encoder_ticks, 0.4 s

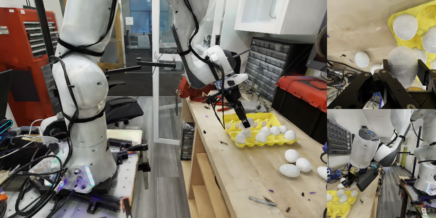R joints 32 20 -10 -124 -63 147 96, 590 155 120, 45 -39 -80, 40 89 -20, 44. Camera 207 -469 497, 4 89 -44, 100 -4 2
2407,2276,1931,632,1336,3723,3143,44

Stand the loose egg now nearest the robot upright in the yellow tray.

2549,2348,1905,654,1145,3579,3558,30
